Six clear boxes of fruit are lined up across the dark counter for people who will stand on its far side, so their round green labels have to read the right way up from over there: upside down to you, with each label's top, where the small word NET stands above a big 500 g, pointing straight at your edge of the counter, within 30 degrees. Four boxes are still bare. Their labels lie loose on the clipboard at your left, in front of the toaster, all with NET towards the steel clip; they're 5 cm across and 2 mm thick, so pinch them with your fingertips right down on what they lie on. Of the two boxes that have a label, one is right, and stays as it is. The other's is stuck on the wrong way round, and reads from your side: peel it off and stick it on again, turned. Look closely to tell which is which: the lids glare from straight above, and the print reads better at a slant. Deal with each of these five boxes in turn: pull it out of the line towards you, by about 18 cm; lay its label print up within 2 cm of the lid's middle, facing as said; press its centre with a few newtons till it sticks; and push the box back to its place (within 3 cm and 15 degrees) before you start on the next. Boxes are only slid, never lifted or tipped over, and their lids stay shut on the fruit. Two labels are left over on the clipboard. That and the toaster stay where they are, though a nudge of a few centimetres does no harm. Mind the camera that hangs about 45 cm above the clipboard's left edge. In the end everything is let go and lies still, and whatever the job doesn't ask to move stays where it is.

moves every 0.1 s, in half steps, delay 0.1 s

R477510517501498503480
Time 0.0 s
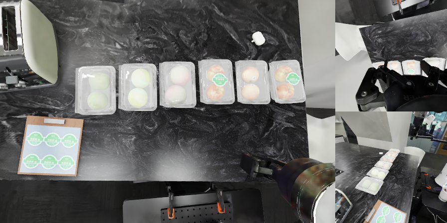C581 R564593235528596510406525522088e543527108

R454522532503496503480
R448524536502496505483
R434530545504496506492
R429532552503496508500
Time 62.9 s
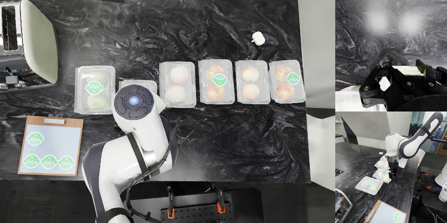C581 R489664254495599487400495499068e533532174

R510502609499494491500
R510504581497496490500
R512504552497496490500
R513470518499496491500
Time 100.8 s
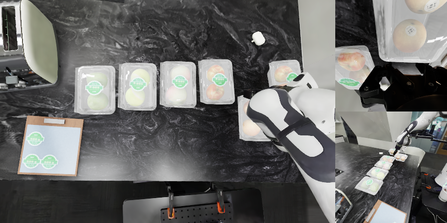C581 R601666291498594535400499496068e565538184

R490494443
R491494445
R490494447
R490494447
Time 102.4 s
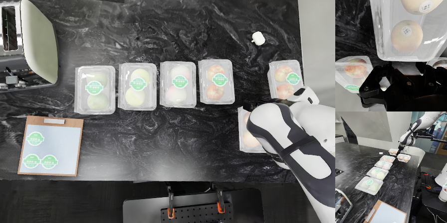C581 R600665281498594534400499496068e564533178

R502502507
R502502507
R502502507
R502502507
R502502507
R502502507
R502502507
R502502507
R502502505
R502502505
R502502505
R501504503
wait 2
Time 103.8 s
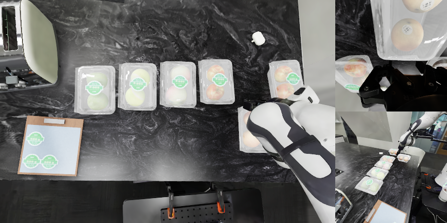C581 R600665281498594535400499496068e564534178

hold
hold
hold
R500466504
R499434508
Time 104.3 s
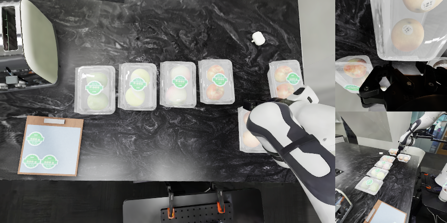C581 R600665282498594535400499496068e564534178

R483400500497492497500
R463376484491484495500
R434400466489480494500
R413432454489482494500
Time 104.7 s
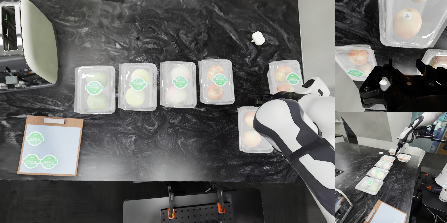C581 R598654285498593535400502491068e562531174

R402468442489484494500
R399492434488484493500
R399498434488484493500
R402496437490484492500
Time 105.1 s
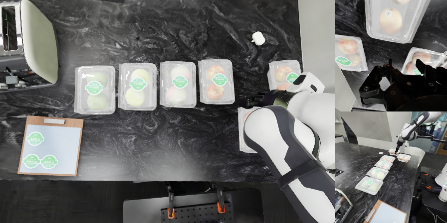C581 R585648282497594533402504480068e557527167

R402492437490484492500
R404490438490484492500
R406490439492484493500
R406492439492486493500
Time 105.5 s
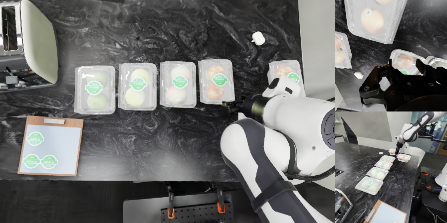C581 R570648278497595530405506470068e553525162

R406492437493486491500
R408492437491484490500
R410492438491484490500
R412492439490484492500
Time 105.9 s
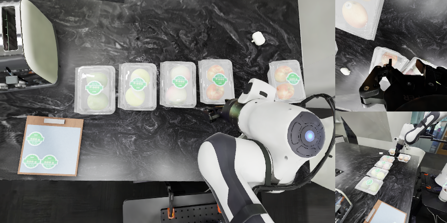C581 R555648274497596528408508461068e550524158

R414492439490486492500
R414492439491486490500
R414494439493486491500
R416494440493484491500
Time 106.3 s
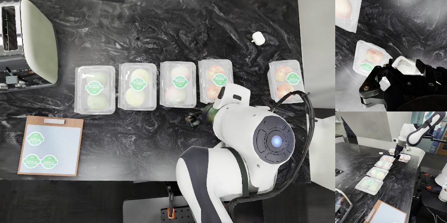C581 R540648269496597525413509452068e547523155

R418494439491484490500
R420494440491484490500
R421494442492486488500
R423494443493486489500
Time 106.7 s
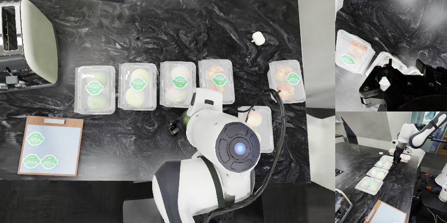C581 R525648265495597522418509443068e544523153

R424494446493486489500
R426494446493486489500
R426494448493486489500
R425492450493486489500
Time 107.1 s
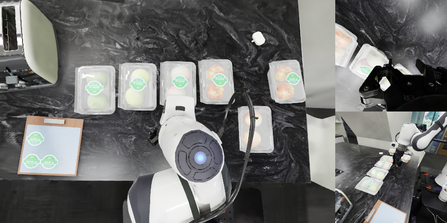C581 R511648259495598520425509435068e542523152

R425490455493484489500
R425490456493484489500
R425492461493486489500
R424496463493486489500
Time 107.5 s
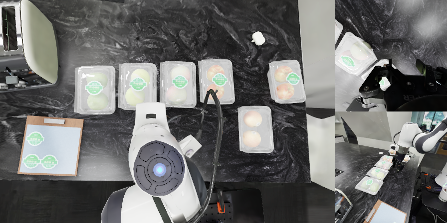C581 R497648254495598517432509427068e540523151

R424498465492486488500
R421502466492484488500
R421504470492484488500
R421506470493486489500
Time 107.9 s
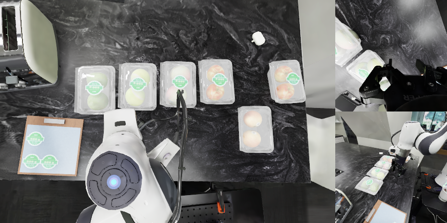C581 R483647249495599515440509421068e538523152

R421506472493486489500
R421506472493486489500
R421504472493484489500
R420504474493484489500
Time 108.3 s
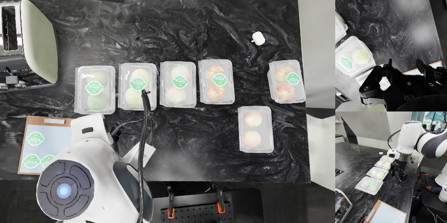C581 R468647244495599512448508415068e536524156

R420504474493486489500
R419504476495486490500
R419506476495486490500
R421506476495486490500
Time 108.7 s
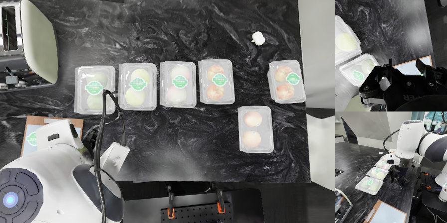C581 R454647240495599509457506410068e532526161

R421506476495484490500
R421506478496484488500
R420506480496484488500
R418508480496486488500
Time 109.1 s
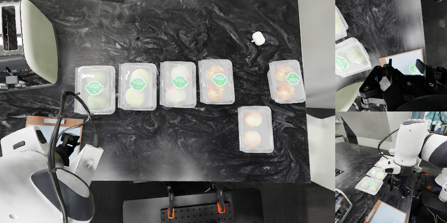C581 R440647235495600506467504406068e528529166

R418512480498486489500
R417514481498486489500
R423530484498486489500
R428544486498484489500
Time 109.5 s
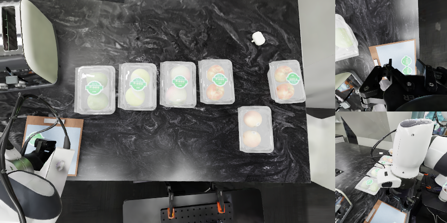C581 R426647231495600503476502403068e523534173

R434556488497484490500
R447574493497484490500
R462580498500484489500
R475580503500486489500
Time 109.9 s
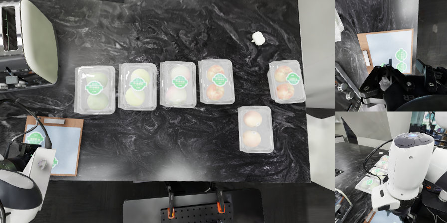C581 R415655227495600499485499401068e517541179

R483570506502486490500
R492546510505490491500
R498538512507492492500
R501532513507494492500
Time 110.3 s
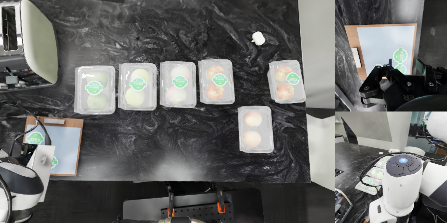C581 R412664226497600496490496401068e512547185

R503532514508494495500
R503532514508494495500
R504530512508494495500
R504528512509494493500
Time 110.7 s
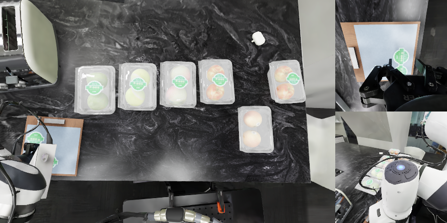C581 R411668226497600495492495400068e511549186

R505528510509494493500
R504526512509496493500
R504522512508496495500
R506516513508496495500
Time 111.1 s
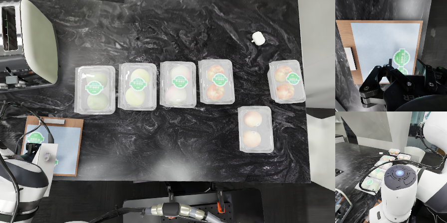C581 R411671226497600495493495400068e510551187

R508512514508496495500
R508508514509496493500
R508508512509498493500
R508508512509498493500
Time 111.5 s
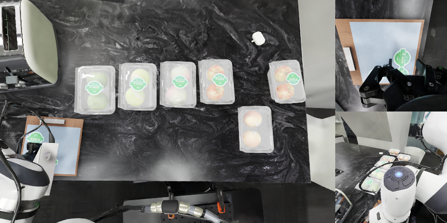C581 R411672226497600495493495400068e510551188

R508506507507498494500
R505502504506500496500
R504500501
R504498501
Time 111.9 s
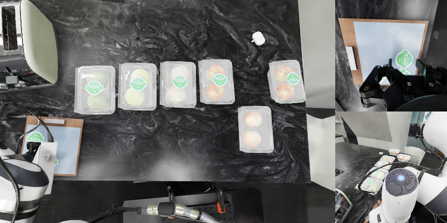C581 R411673227499600499495499400068e509551187

R504498501
R504498501
R504498500
R503498499
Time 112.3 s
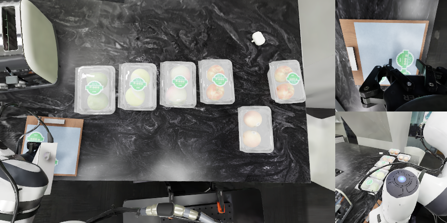C581 R411673227500600499494499400068e509551187

R503498497
R503498497
R503498497
R503498497
R503498497
R503498497
R503498499
R503496499
R503496499
R503496499
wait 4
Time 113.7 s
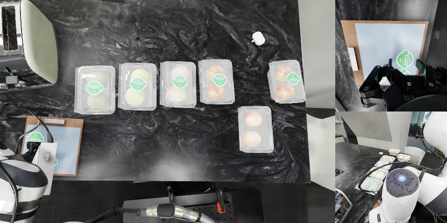C581 R411673227500600500494500400068e509551187

R501508496
R501514496
R499514497
R497518501
R495522502
R492524503
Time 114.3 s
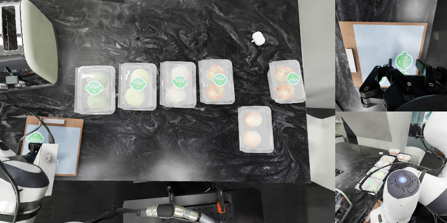C581 R412674227501600499494499400068e509551187

R492528505
R489532507
R487532506
R485528507
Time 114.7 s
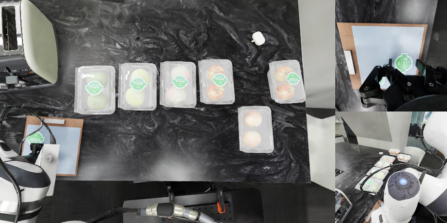C581 R413675226502600499495499400068e509551187

R500500500500500500500
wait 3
R500502500500500500460
R500502500500500500460
R500504500500500500460
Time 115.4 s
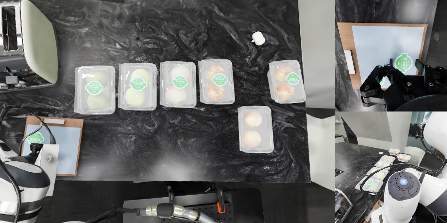C581 R413674226502600499495500400061e509551187

R502508501500500500460
R504510501498500499460
R504510501498500499460
R504510501498500499460
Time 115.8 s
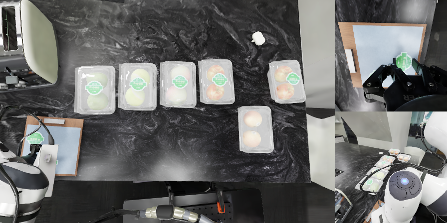C581 R413674226502600500495500400049e509551186

R504510501
R504510501
R504510501
R502480501498502499490
R502452501
R508422501500520500490
R510396502499536502490
R518382503499550502490
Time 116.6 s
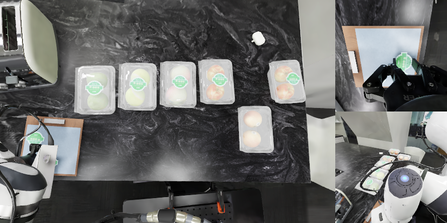C581 R414670227503600500490500400049e510549185

R528382500499554502490
R545394500501556503490
R560408499500558504490
R579428500499558504490
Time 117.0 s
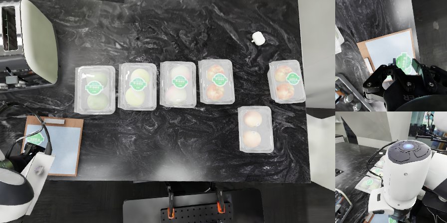C581 R417655228502600500464501407049e514542179

R593444503499558502490
R601462504499552502490
R602474502501546503490
R597480503500542504490
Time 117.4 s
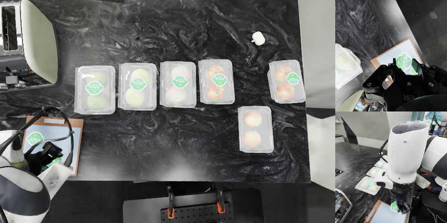C581 R431649230503600499440501420049e521534172

R595484504502540505490
R592486505504540506490
R590486506504540506490
R590486506503538508490
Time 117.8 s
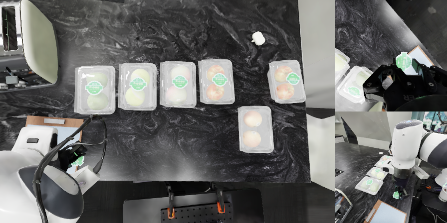C581 R446648232504600498425502434049e527529166

R590486506503538508490
R589486508506538507490
R586486509506538507490
R586486509506538507490
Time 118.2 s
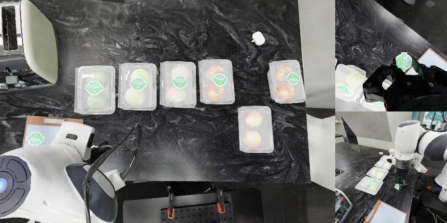C581 R461648234503600498413502450049e532526160

R584486509504538506490
R586486511504540506490
R586486511506540507490
R583488512506538507490
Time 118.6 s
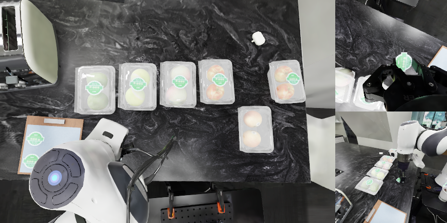C581 R476648235503600498405502468049e536524154

R585488513506538507490
R585488513507538505490
R584488515507538505490
R582488516505538504490
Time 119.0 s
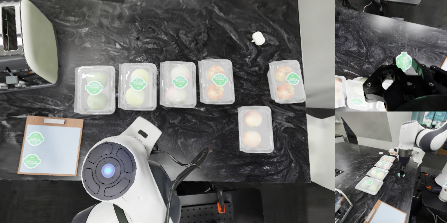C581 R491648237502600498401502487049e539522149

R582490516504538506490
R581490518506538507490
R583490519507538505490
R583490519507538505490
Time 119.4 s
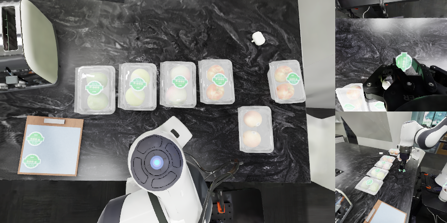C581 R506648239502600498400502507049e542522145

R583490519505538504490
R582490520505538504490
R584490521506538502490
R584490521506538502490
